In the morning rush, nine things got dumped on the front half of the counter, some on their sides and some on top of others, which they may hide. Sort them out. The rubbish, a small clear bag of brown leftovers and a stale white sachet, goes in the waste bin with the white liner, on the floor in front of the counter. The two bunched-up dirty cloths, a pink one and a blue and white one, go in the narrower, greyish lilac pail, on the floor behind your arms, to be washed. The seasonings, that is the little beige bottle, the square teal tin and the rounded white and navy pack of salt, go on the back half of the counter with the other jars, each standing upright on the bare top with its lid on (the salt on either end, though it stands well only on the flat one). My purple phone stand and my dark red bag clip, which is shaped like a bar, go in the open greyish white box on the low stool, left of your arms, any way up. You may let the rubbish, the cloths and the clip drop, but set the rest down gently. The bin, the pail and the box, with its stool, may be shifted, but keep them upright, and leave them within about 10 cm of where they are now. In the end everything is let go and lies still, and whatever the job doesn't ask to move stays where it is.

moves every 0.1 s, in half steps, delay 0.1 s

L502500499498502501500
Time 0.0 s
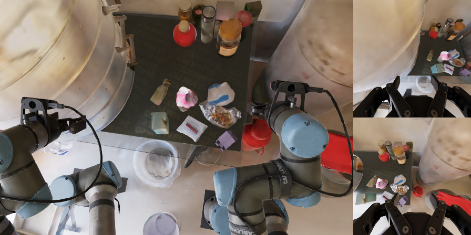C577 R564691300510588546599497484088 L408689295506588547599500486087

L511500499495510503500
L521498498492522506500
L532498497487534511500
L542500495485544514500
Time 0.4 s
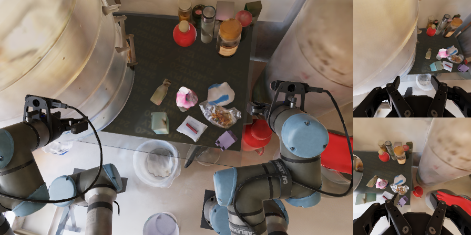C577 R564691300510588546599497484088 L411689294508590544597502478087

L554502495481552516500
L564504495481558521500
L575506494482562522500
L582510490484564526500
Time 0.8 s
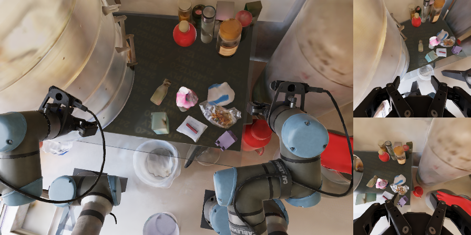C577 R564691300510588546599497484088 L421689293510595530584508446087

L588512487484564526500
L592514483487564527500
L592514478490560525500
L587514477494554523500
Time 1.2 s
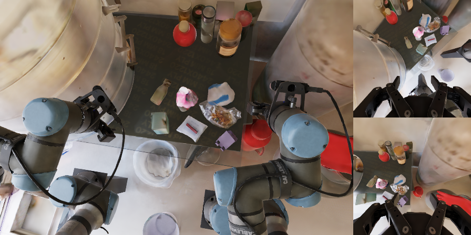C577 R564691300510588546599497484088 L437691291504598518554513417087

L573514477495544521500
L557512480496534515500
L536508487498522510500
L517502494500510504500
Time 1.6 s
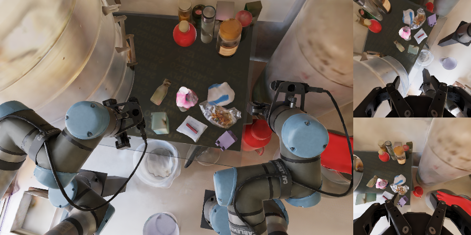C577 R564691300510588546599497484088 L451694286496599515526515405087

L504500500
hold
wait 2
L509506509500502500500
L532520533496512502500
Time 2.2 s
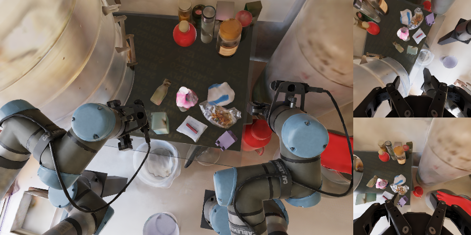C577 R564691300510588546599497484088 L451694286496599515525516404087

L566546565494524501500
L598574597490536503500
L618602615489544501500
L629630623487550502500
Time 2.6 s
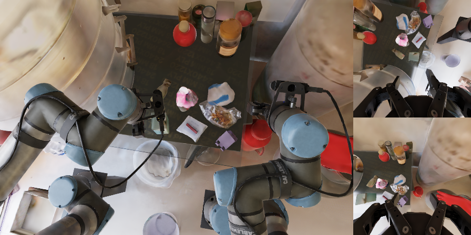C577 R564691300510588546599497484088 L464704299497599512509512401087

L630652621487554500500
L621666612487552500500
L606668597488550499500
L588656577491542500500
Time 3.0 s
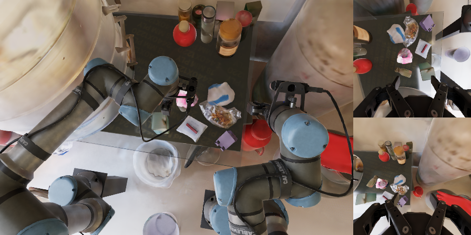C577 R564691300510588546599497484088 L487731321499600504476504403087

L566628556493534499500
L541582533495522498500
L518536513497510499500
L504508504
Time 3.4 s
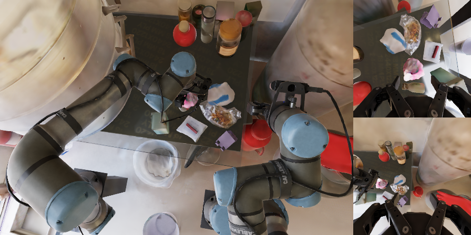C577 R564691300510588546599497484088 L498752330500600500458500409087

hold
hold
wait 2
L504512498
L505524497
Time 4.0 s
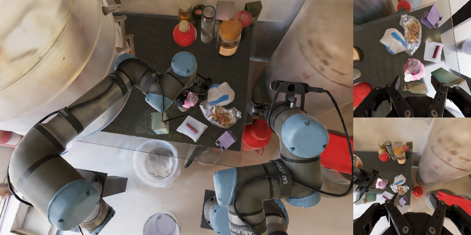C577 R564691300510588546599497484088 L498753331500600500457500410087

L505526497
L502526499
L502528499
L499534498
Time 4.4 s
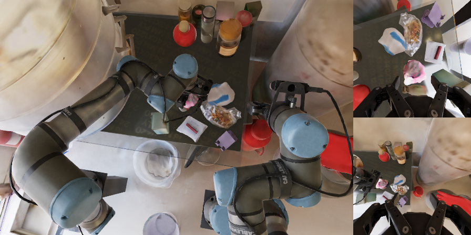C577 R564691300510588546599497484088 L499757330500600500457500410087

L499536498
L499536498
L499530498
L499528498
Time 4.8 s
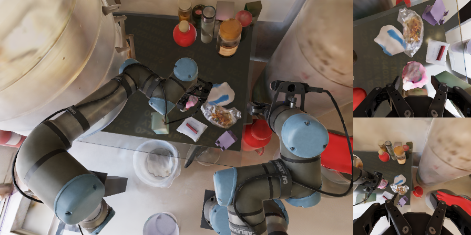C577 R564691300510588546599497484088 L499763330500600500457500410087

L499530498
L500534500
L499534498
L499534498
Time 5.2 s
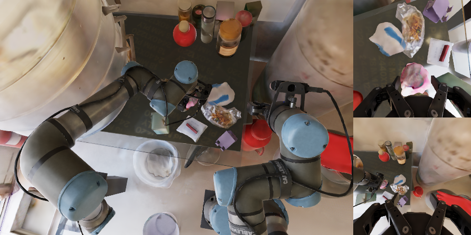C577 R564691300510588546599497484088 L499768330500600500457500410087

L499530498
L499520498500500500460
L499512498500500500460
L499508498500500500460
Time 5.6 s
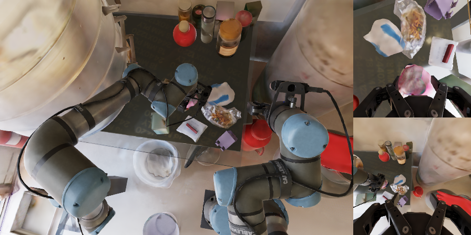C577 R564691300510588546599497484088 L499773330500600500457500410079

L499506498500500500460
L496506497500500500460
L496506497498500501460
L496506497498500501460
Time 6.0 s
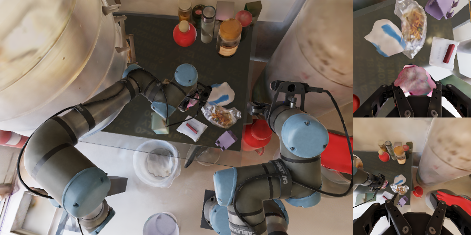C577 R564691300510588546599497484088 L499773331501600501457501410071

L496506497
L497476495
L496446491
L496426478502502499490
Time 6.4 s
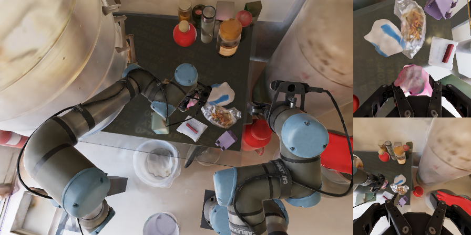C577 R564691300510588546599497484088 L499771330500600500457500410071

L496428466
L495458471
L496484487
hold
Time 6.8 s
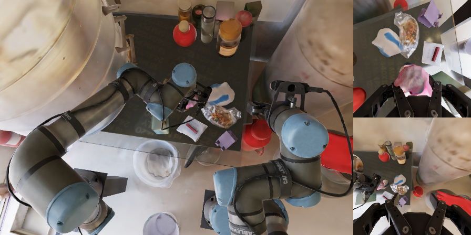C577 R564691300510588546599497484088 L498760326501600501456501410071

hold
hold
L505504475500504500490
L517520409500510500490
L522544317499520503490
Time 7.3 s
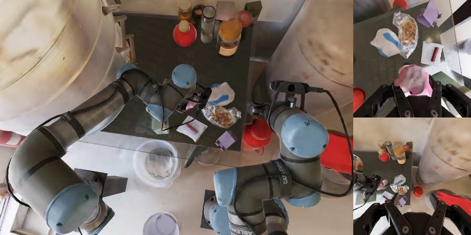C577 R564691300510588546599497484088 L499761322500600501455501411071

L510564233498528505490
L478576189499534507490
L475550293500522504490
L447552296500522504490
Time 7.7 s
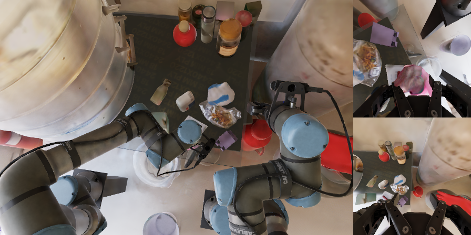C577 R564691300510588546599497484088 L499772277497600500441498420071

L418558286500526504490
L424552312500524504490
L419542357499520503490
L418538380499516503490
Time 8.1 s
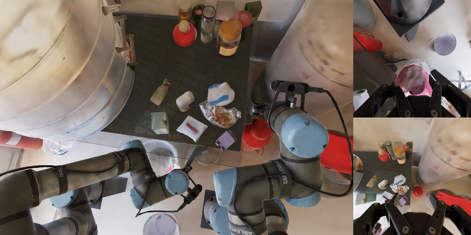C577 R564691300510588546599497484088 L486782242495600501430497429071

L413538380500516504490
L462514452501506502490
L490504489
hold
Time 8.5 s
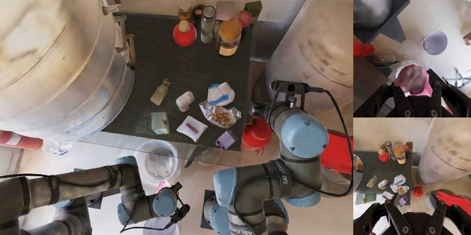C577 R564691300510588546599497484088 L475787227493600501425495434071

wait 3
L504510485
L508542445
L506584387
L492622336498502501490
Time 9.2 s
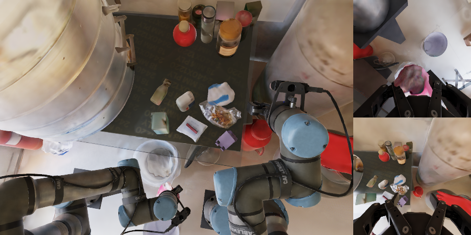C577 R564691300510588546599497484088 L476791221493600501425496434071

L464644308497502504490
L431652304
L408644325498500505490
L405618364
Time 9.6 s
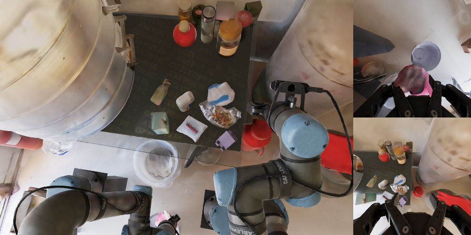C577 R564691300510588546599497484088 L466820183492600500425494435071

L429576417500500504490
L464534464
L491508491
hold
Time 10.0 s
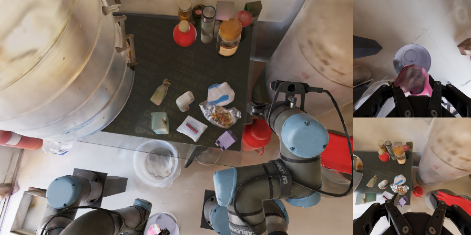C577 R564691300510588546599497484088 L457829173490599500425492435071

hold
hold
hold
hold
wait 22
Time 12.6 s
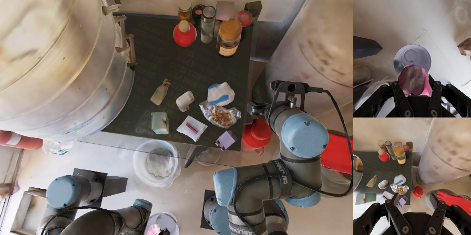C577 R564691300510588546599497484088 L457829173490599500425492435070

hold
hold
hold
hold
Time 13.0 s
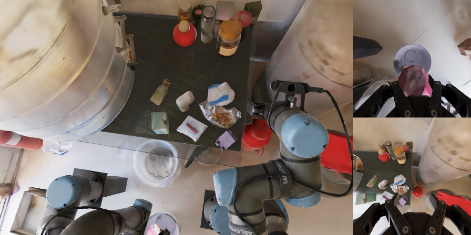C577 R564691300510588546599497484088 L457829173490599500425492435070

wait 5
L500498500500500500518
L500496500500500500518
L500496500500500500518
L500498500500500500513
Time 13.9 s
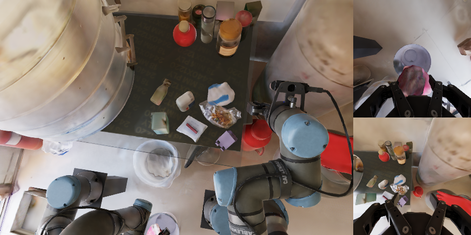C577 R564691300510588546599497484088 L457829173490599500425492435081

L506462521502494499500
L511426544502488499500
L518406572502480499500
L516416581502478499500
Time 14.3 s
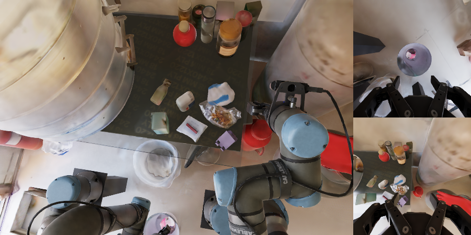C577 R564691300510588546599497484088 L459819179490599500429493430087

L518424589504476498500
L516424590504478498500
L517426592502476499500
L517426592502476499500
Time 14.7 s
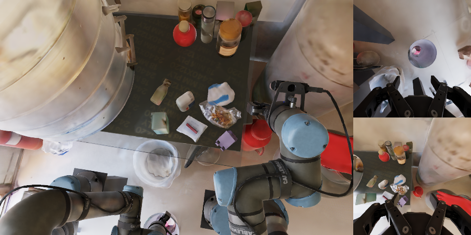C577 R564691300510588546599497484088 L462806194491600500439494421087

L517428592502476499500
L515428593504476498500
L518426594504476498500
L518426594504476498500
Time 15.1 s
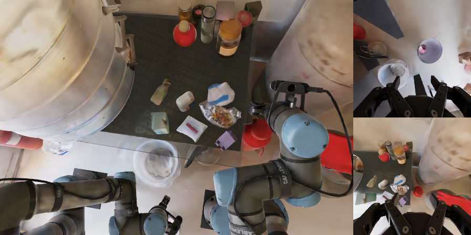C577 R564691300510588546599497484088 L465793211491600500452496412087

L520428593502476499500
L518428594502476499500
L512454559502484499500
L504480527502494499500
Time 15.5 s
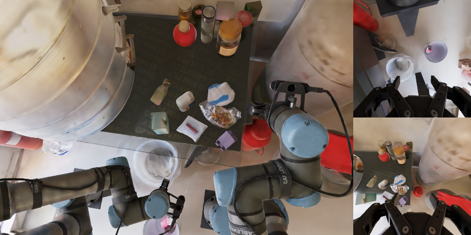C577 R564691300510588546599497484088 L468780227491600500465497406087

hold
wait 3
L510498506500496500500
L541490529501484497500
L585476563504468494500
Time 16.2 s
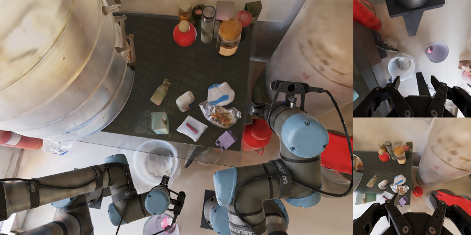C577 R564691300510588546599497484088 L469779230492600501468498405087

L625466598504454491500
L654462633506442490500
L669464668507430487500
L671470698508422485500
